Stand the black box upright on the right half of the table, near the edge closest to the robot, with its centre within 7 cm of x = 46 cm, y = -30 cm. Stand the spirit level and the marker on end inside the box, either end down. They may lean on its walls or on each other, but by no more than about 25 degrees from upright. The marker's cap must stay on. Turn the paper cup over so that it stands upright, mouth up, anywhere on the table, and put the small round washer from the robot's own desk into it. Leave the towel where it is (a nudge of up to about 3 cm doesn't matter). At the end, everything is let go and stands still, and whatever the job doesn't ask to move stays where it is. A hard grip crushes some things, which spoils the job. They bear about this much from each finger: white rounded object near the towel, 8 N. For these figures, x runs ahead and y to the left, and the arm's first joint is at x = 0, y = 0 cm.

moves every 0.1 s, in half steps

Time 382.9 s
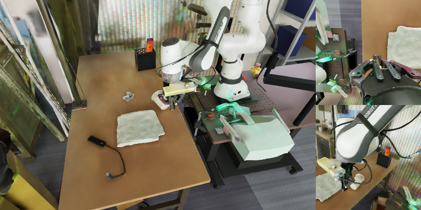C543 R517671424507599492403505477016e591534482

R397464522472490495490
R400472537470490495490
R403478549466490493490
R413486563463488492490
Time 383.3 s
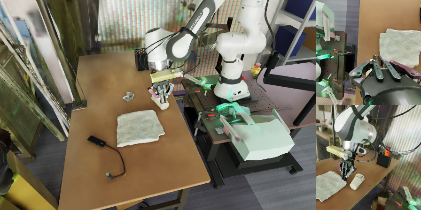C543 R505665430516594471404507472016e589535478

R420494573461488492490
R434506582459488491490
R444514583459488491490
R455526582459488491490
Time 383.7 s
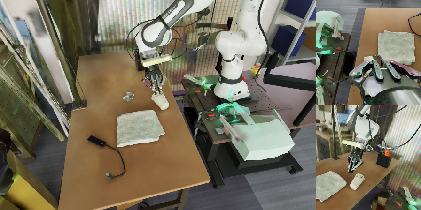C543 R500661441524585452406507465016e583537472

R459534582461488492490
R461540582461488492490
R462544580461490492490
R463542556472492495490
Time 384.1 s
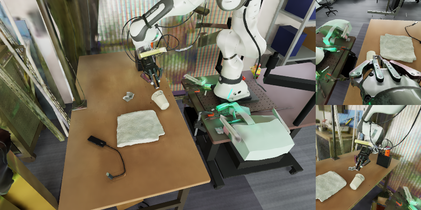C543 R499662456534568435409505458016e568545469

R464544547476494497490
R467542538478494497490
R469536532478494497490
R468536534478496497490
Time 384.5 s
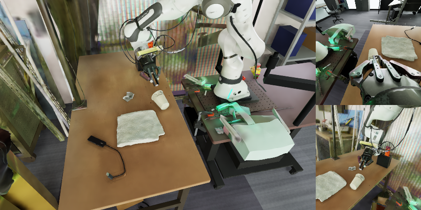C543 R498663463539558429411505454016e558552470

R469536532481498500490
R469538526483498501490
R471536518485498501490
R474536510489500503490
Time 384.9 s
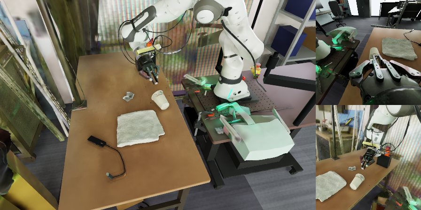C543 R497663468542552426412504453016e552557473

R474536510489500503490
R475534511489500503490
R475534513487500502490
R475534511491502503490
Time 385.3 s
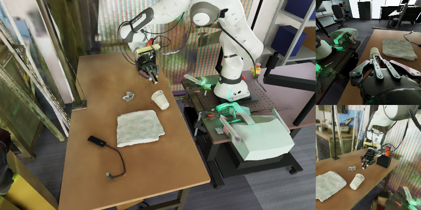C543 R497664470544548424413503451016e549559474

R477536507492502504490
R477534501494502505490
R478532495494502505490
R478532495494502506490
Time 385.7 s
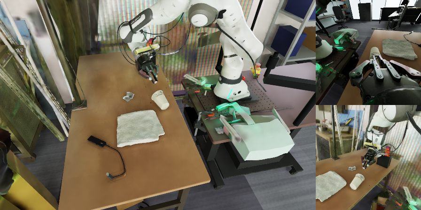C543 R496664471544547424413503451016e547561475

R478532495496502507490
R484532499496502505490
R487526502
R491516501
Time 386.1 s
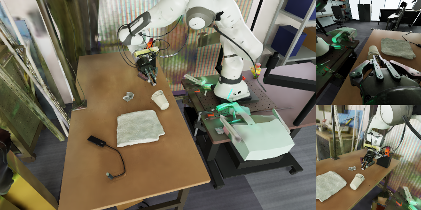C543 R495668470543546422412500452016e545563475

R494506500
R496496499
R498492499
R501492498
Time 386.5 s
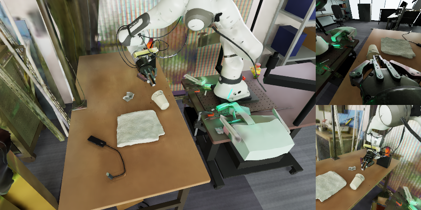C543 R494669471543547423413500452016e544564475

R503494499
R504494499
R504494499
R504494499
R504496499
R504496499
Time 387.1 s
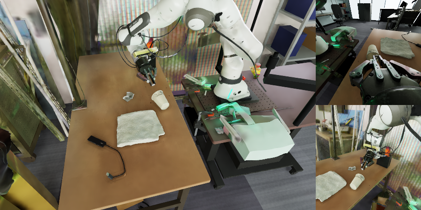C543 R493668470542547423413499452016e545564475

R506498500
R506500500
R506500500
R504500499
